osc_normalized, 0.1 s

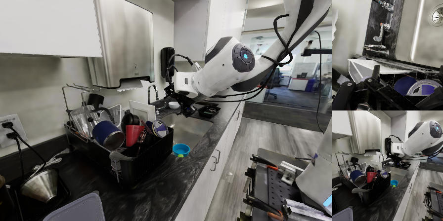R 551 97 260, 77 -32 -56, -63 -18 -76, 86. Camera 247 570 441, 54 -77 -34, -82 -58 0

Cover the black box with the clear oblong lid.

[-0.107, 0.077, -0.043, -0.251, 0.035, 0.227, -0.95]
